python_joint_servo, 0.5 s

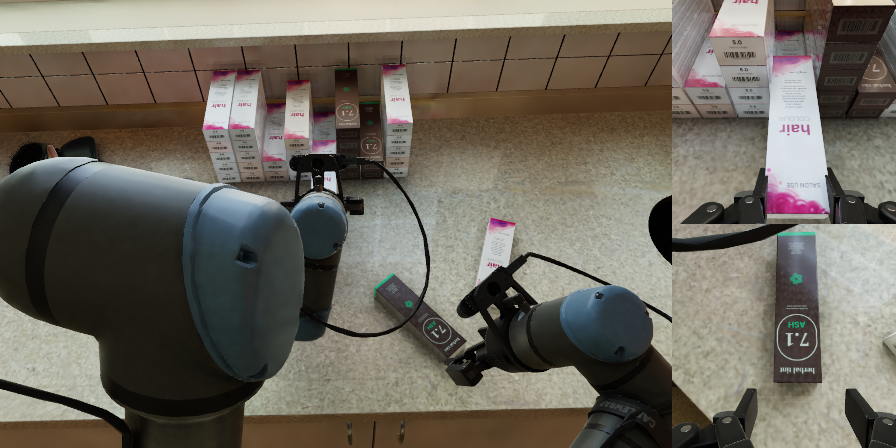R joints -45 -80 -160 -6 89 4, 326 -176 52, 32 27 -91, 65 -76 0, 70. L joints -106 -124 -120 16 102 -13, 614 41 58, 71 0 -70, 0 -100 1, 43. Camera -6 2 844, 59 2 -81, -1 -100 -3
right.servo_j([-0.784, -1.400, -2.793, -0.112, 1.554, 0.073])
right.gripper.move(0.070)
left.servo_j([-1.859, -2.162, -2.089, 0.284, 1.785, -0.219])
left.gripper.move(0.043)

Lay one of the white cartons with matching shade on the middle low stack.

left.servo_j([-1.822, -2.270, -1.893, 0.210, 1.762, -0.189])
left.gripper.move(0.004)
